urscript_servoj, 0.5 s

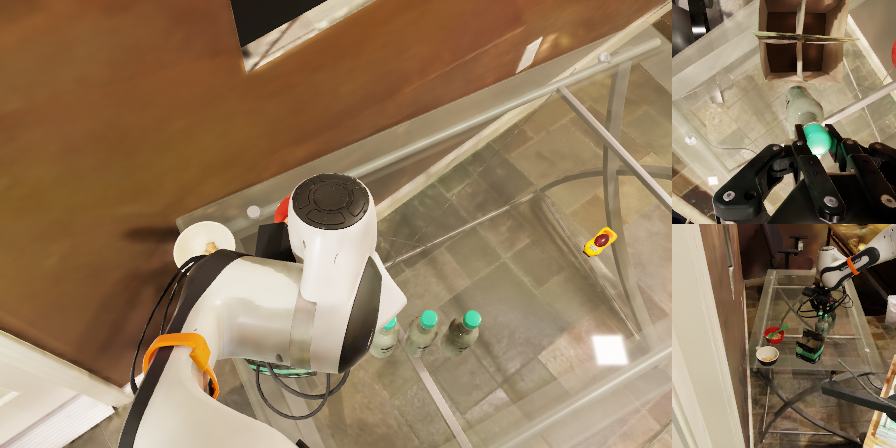R joints -3 -2 -8 -132 -3 131 84, 501 -101 206, 0 -1 -100, 100 -4 0, 26. Camera 266 -104 958, 45 1 -89, 2 -100 -1
servoj([-0.0598, -0.0333, -0.1309, -2.3035, -0.0467, 2.2836, 1.4680])
rq_move(178)

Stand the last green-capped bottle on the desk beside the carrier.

servoj([-0.0661, 0.0357, -0.1348, -2.3301, -0.0165, 2.3869, 1.4201])
rq_move(255)
